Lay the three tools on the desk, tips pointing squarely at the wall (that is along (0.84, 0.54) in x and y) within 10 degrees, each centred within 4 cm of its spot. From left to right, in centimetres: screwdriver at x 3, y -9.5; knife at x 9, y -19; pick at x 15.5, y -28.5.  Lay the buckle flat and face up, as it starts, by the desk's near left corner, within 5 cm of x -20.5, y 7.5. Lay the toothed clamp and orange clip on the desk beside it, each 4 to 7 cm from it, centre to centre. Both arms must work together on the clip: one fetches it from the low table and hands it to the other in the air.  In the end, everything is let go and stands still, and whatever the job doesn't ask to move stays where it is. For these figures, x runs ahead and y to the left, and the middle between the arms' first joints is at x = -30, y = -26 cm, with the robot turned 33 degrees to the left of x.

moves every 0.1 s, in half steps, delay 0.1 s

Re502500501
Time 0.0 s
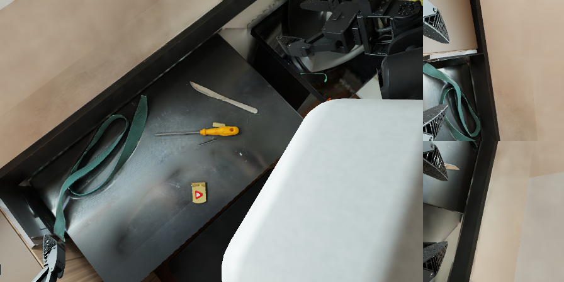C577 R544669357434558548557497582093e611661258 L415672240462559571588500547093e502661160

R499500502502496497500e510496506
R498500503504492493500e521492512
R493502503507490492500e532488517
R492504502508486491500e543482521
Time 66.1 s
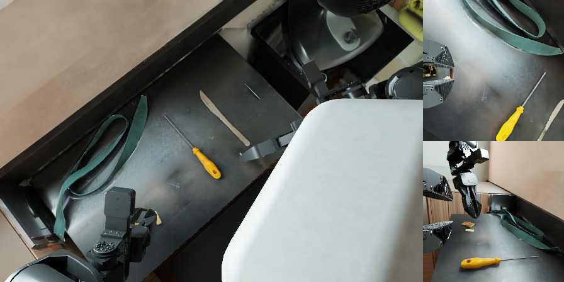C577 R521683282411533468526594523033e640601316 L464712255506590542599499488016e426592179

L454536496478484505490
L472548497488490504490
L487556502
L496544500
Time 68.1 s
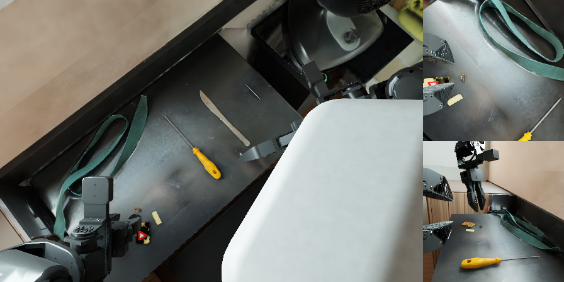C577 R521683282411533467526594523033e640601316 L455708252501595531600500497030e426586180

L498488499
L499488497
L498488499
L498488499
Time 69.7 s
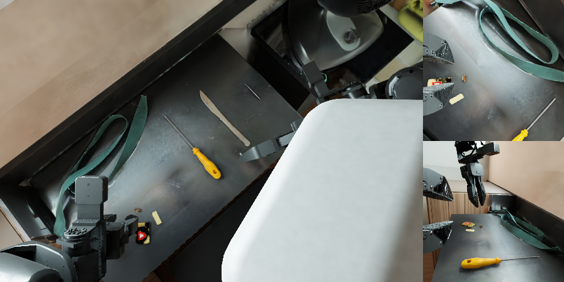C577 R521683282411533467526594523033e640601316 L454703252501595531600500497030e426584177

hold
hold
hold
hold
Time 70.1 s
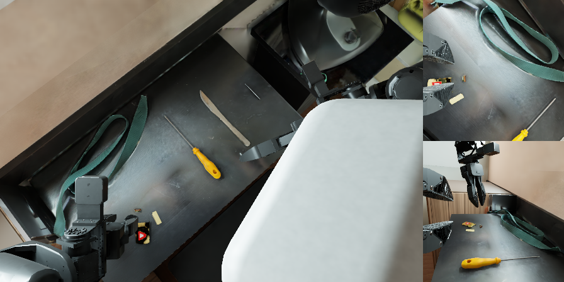C577 R521683282411533467526594523033e640601316 L454703252501595531600500498030e426584177

done
